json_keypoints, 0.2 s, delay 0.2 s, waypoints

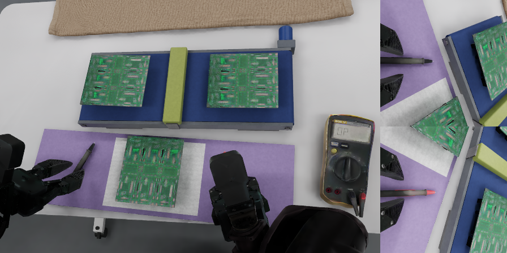R 299 -154 33, 54 18 -82, 31 -95 -1, 33. L 319 197 33, 52 -25 -82, -42 -91 1, 34. Camera 156 -200 752, 34 18 -92, 7 -98 -17
{"right": {"points": [234.1, -175.8, 132.2, 290.4, -128.9, 33.6, 306.7, -179.0, 33.2]}, "left": {"points": [257.2, 226.6, 131.1, 307.9, 172.9, 32.8, 330.5, 221.4, 32.5]}}

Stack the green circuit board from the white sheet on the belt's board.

{"right": {"points": [246.6, -173.7, 163.8, 301.1, -108.1, 75.2, 313.2, -158.5, 61.6]}, "left": {"points": [266.1, 225.6, 158.0, 311.3, 152.6, 69.8, 329.9, 201.7, 55.5]}}
